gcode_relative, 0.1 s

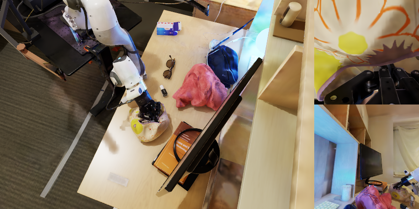R 767 -207 71, 77 -15 -61, 10 99 -12, 7. Camera 1074 -530 1138, -31 33 -89, 74 67 -1

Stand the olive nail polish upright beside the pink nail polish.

G91 G1 X-0.6 Y0.2 Z-0.7 A0.0 B0.0 C0.0 S11.1
